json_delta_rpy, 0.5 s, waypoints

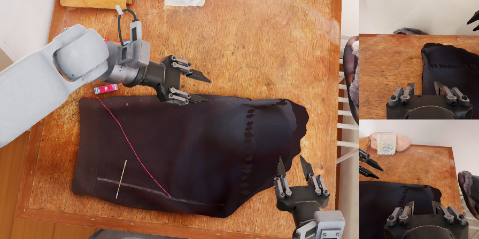R 317 -236 102, 78 14 -61, 18 -98 1, 39. L 449 -59 54, 4 -78 -62, -100 -6 1, 41. Camera 137 -43 1118, 22 3 -97, 13 -99 0

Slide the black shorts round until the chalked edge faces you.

{"right": {"position": {"x": 0.1, "y": -0.1, "z": 0.1}, "rotation": {"roll": 0.0, "pitch": 0.0, "yaw": 0.1}, "grip": 0.45}, "left": {"position": {"x": 0.5, "y": 6.5, "z": 50.4}, "rotation": {"roll": -0.3, "pitch": -0.4, "yaw": -0.3}}}
